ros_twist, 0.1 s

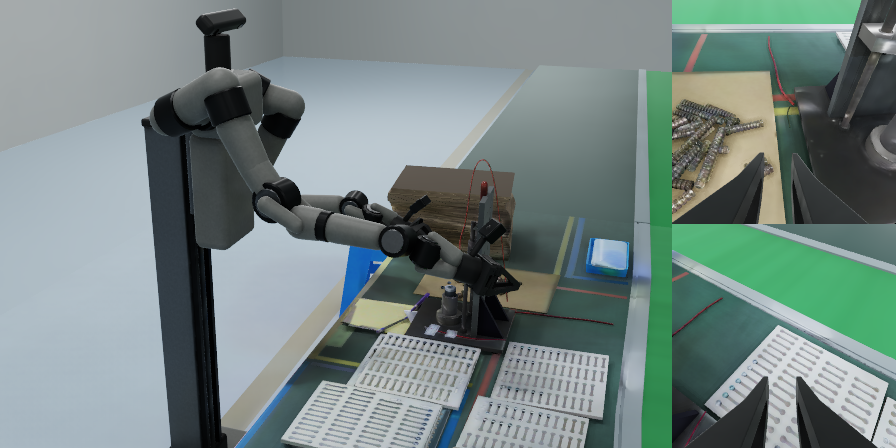R 757 -170 210, 79 48 -39, 54 -84 5, 17. L 535 161 126, 93 -13 -36, -14 -99 0, 17. Base. Camera 907 -1657 868, -31 89 -34, 94 33 0

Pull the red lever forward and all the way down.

right_twist: {linear: {x: -0.058, y: 0.057, z: 0.159}, angular: {x: 0.04, y: 0.04, z: 0.45}}
right_gripper: {position: 0.017}
left_twist: {linear: {x: 0.000, y: 0.000, z: 0.000}, angular: {x: 0.00, y: 0.00, z: 0.00}}
left_gripper: {position: 0.017}
cmd_vel: {linear: {x: 0.000, y: 0.000}, angular: {z: 0.00}}
